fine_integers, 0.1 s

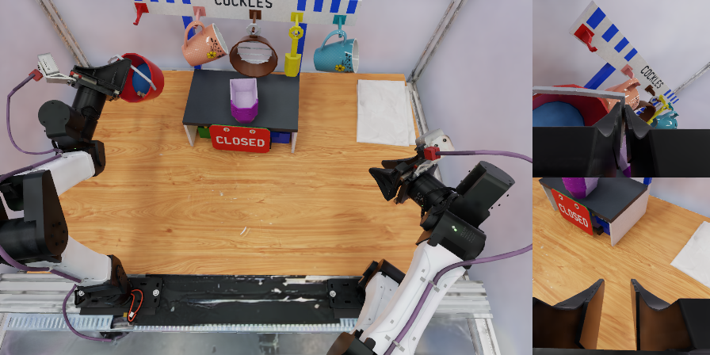R 221 -289 261, 83 53 -21, 54 -84 1, 29. L 455 278 315, 90 -27 35, -44 -54 72, 5. Camera -112 -39 855, 46 -1 -89, 0 -100 2
22062,-28914,26127,-21113,-6217,-17155,2923,45475,27806,31523,13536,3972,16943,464

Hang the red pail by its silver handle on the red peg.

22048,-28890,26124,-21101,-6218,-17146,3018,46138,29153,32859,11669,4116,17797,0
